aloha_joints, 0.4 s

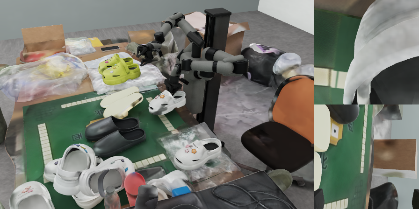R joints -123 76 -96 -136 28 9 -7, 359 -13 264, 72 61 -32, 34 9 94, 68. L joints -101 99 -83 -149 -17 -31 -75, 226 163 86, 23 9 -97, -25 97 3, 6. Camera 798 1497 1013, -28 -78 -56, -94 34 0
[-1.757, 1.720, -1.456, -2.603, -0.289, -0.545, -1.305, 0.06, -2.152, 1.318, -1.672, -2.371, 0.488, 0.156, -0.127, 0.75]

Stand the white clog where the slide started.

[-1.818, 1.529, -1.561, -2.607, -0.290, -0.333, -1.278, 0.00, -2.152, 1.318, -1.672, -2.371, 0.488, 0.156, -0.127, 0.76]
